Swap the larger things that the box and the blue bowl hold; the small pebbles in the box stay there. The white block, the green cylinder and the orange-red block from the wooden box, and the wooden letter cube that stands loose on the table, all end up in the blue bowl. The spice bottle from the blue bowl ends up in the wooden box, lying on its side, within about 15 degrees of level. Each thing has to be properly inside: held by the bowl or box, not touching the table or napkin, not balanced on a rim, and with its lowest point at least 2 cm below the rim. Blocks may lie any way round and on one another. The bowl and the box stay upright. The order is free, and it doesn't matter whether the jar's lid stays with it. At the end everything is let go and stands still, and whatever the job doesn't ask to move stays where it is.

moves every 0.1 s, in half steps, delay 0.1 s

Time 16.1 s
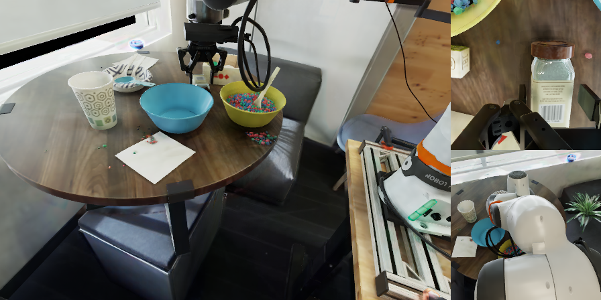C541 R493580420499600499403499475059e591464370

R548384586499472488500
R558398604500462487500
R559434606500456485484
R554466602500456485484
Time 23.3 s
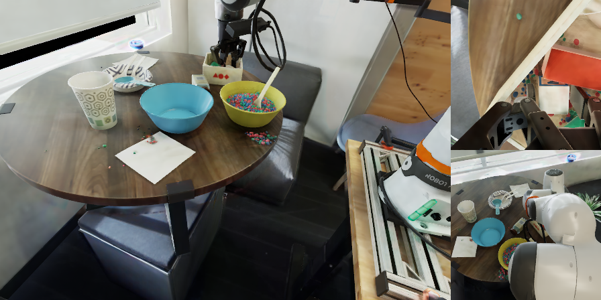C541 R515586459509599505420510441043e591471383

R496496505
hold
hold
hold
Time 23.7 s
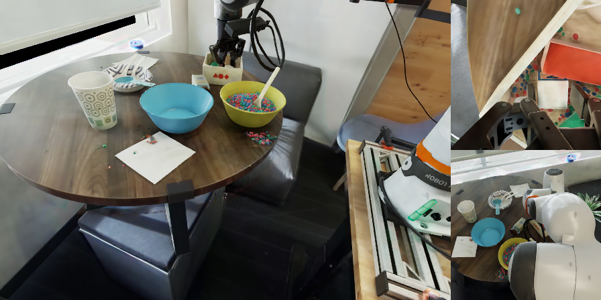C541 R514586460508600505420510441043e591472383

hold
R503500497
R503500497
hold
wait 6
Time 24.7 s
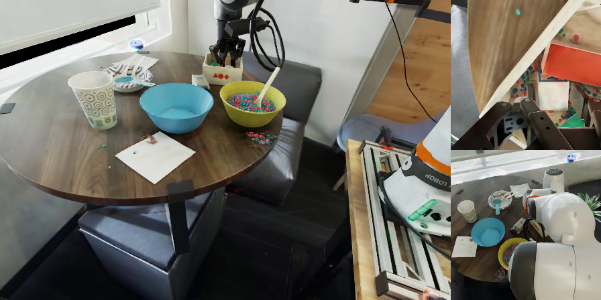C541 R514586460509599505420510441043e590472383

R500498500500500500460
R500498500500500500460
R500498500500500500461
R500498500500500500470
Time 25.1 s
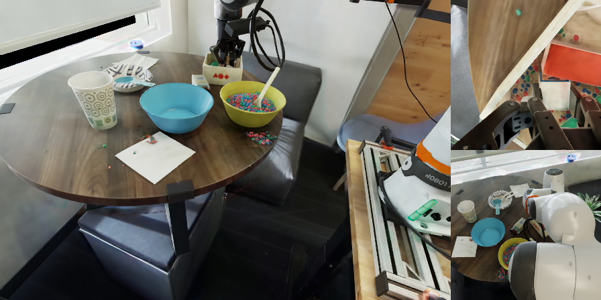C541 R514586460509599505420510441030e590472383

R500500500500500500471
R500500500500500500471
R500500500500500500471
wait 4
R501490498
R499480497
R499456497
R497434497
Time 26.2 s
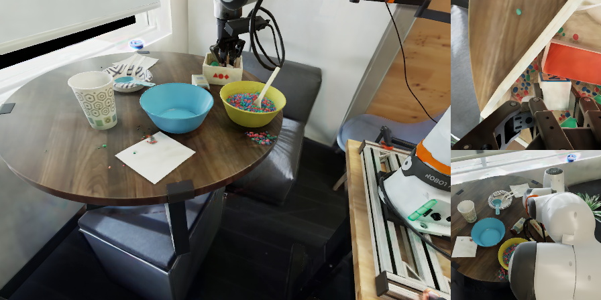C541 R514585460509599505420510441030e591472383

R498412495
R497400492
R500414491
R501434489
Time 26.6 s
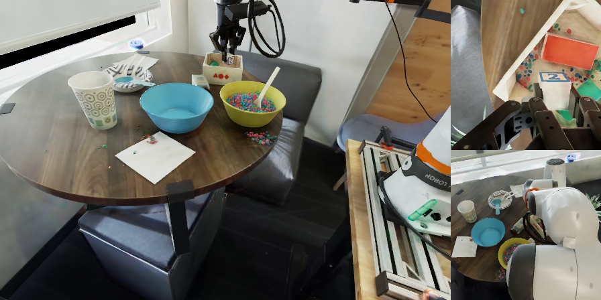C541 R514573461510599505419511442030e592469381

R501464489
R500486491
R500498491
R497500492
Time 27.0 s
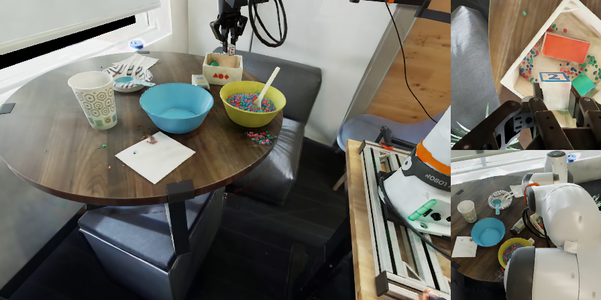C541 R514567461510599506419511442030e594467380

R497500492
R497500492
R497500492
R499500493
R499500493
R500500496
R502500496
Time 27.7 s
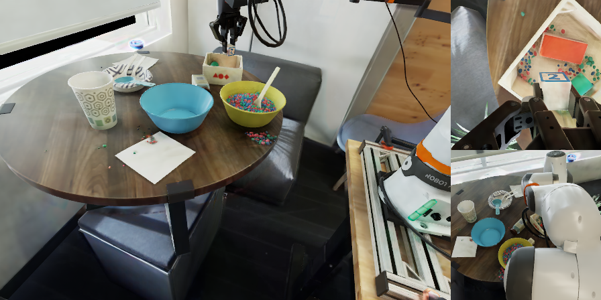C541 R513567460510599505419511442030e594467380

hold
hold
R504500500
R504498500
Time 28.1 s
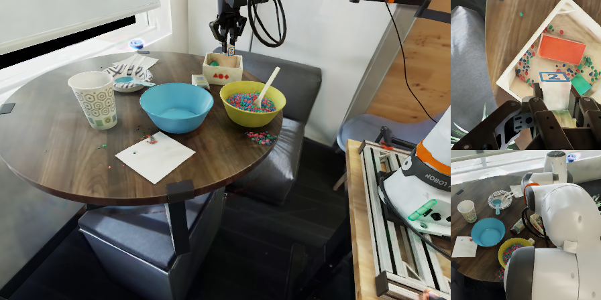C541 R513567460509599505420510441030e594467380

R504498500
R504498500
hold
hold
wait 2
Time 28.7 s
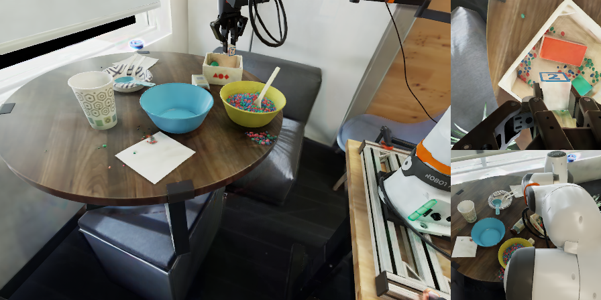C541 R514567460509599505420510441030e594467379

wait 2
R493498492500502500490
R491494482
R480484458500508500490
R471476434499514502490
R477478441500516500490
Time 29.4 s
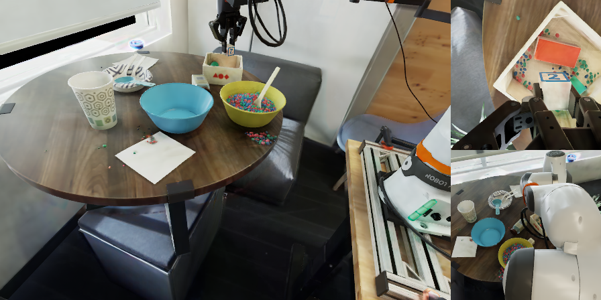C541 R512566457508600504420509441030e594466379

R475476431500520500490
R475476425500526500490
R472476417500530500490
R469478409500534500490
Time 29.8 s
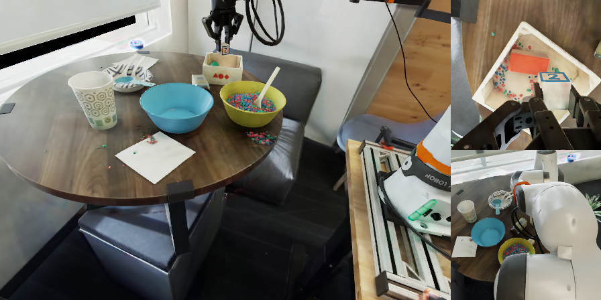C541 R507563447507600503415507448030e595464375

R469480406500540500490
R472484417500538500490
R474488418499544502490
R472492417499548502490
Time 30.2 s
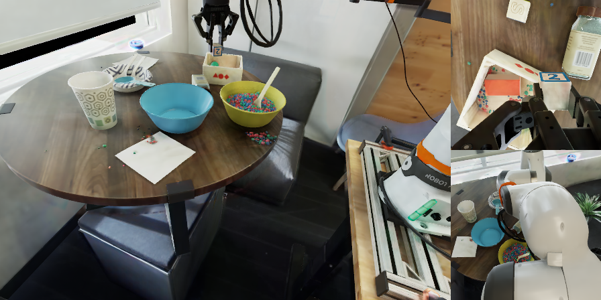C541 R502560434506600501408506462030e596462370

R481496436499540502490
R478498433499542502490
R474502428498546504490
R476502443499538502490
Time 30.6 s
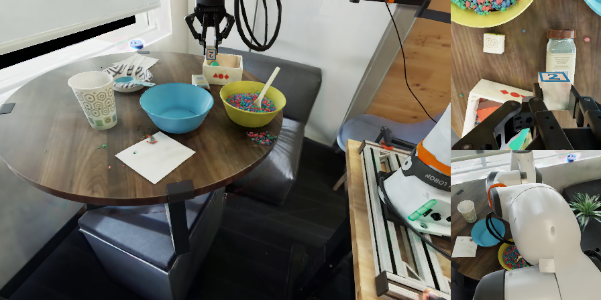C541 R498559422505600498402504480029e596460367

R470506436501538503490
R466510431502542505490
R465510433502540505490
R463516428502538505490
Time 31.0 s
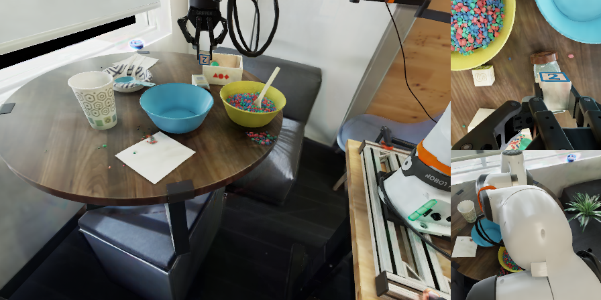C541 R495560412504600496400504497029e596459364

R460518424502536505490
R458522419502534505490
R457528416502532505490
R456532418502530505490
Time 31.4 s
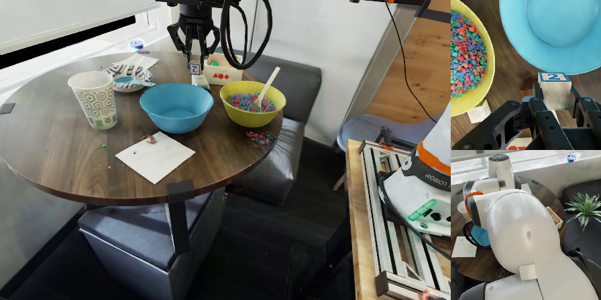C541 R490562400502600495401503512029e595459361

R458534423502526505490
R465554446502520505490
R472568470503514503490
R477576487501512503490
